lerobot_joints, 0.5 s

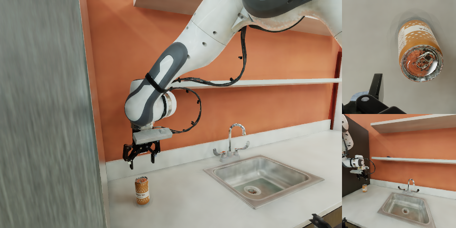R joints 35 30 -6 -106 -1 143 19, 590 331 287, 13 3 -99, -17 99 0, 87. Camera -48 455 590, 92 -37 -15, -38 -92 -4
{"j1.pos": 35.1, "j2.pos": 30.0, "j3.pos": -5.7, "j4.pos": -106.2, "j5.pos": -0.7, "j6.pos": 143.2, "j7.pos": 19.0, "grip.pos": 100}

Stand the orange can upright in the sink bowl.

{"j1.pos": 33.9, "j2.pos": 39.6, "j3.pos": -5.1, "j4.pos": -101.9, "j5.pos": 0.1, "j6.pos": 148.6, "j7.pos": 18.2, "grip.pos": 100}
